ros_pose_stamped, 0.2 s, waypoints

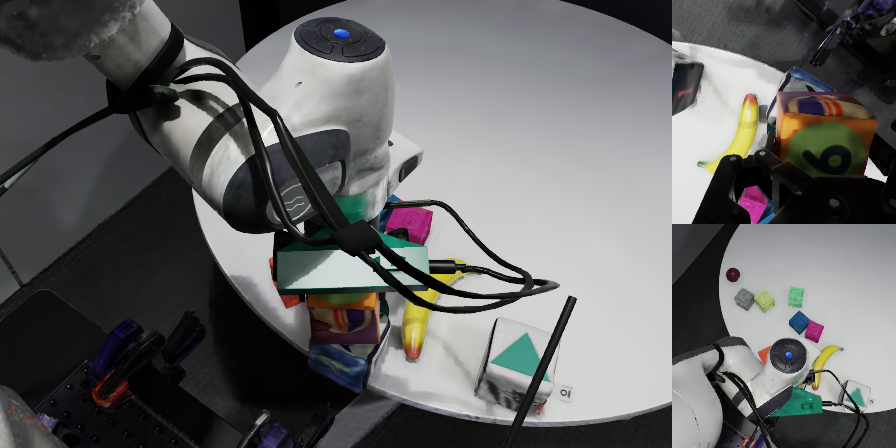R 357 -110 134, 0 -1 -100, -59 81 -1, 86. Camera 17 -341 754, 53 37 -77, 58 -82 0
pose: {position: {x: 0.3573, y: -0.1099, z: 0.1339}, orientation: {x: 0.311, y: -0.951, z: 0.005, w: 0.001}}
gripper: {position: 0.0863}

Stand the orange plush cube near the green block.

pose: {position: {x: 0.3595, y: -0.1100, z: 0.1299}, orientation: {x: 0.310, y: -0.951, z: 0.000, w: 0.001}}
gripper: {position: 0.0446}
